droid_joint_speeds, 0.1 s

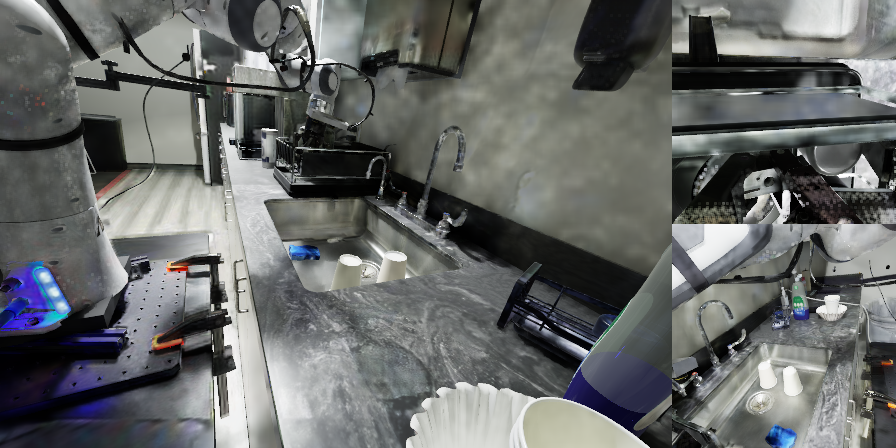R joints 27 54 22 -61 -14 97 -44, 534 457 108, -23 -11 -97, -97 2 22, 55. Camera 205 -476 299, 42 82 -39, 90 -41 11

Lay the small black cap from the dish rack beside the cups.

[0.01, 0.00, -0.02, 0.01, 0.01, 0.00, -0.01, 0.37]
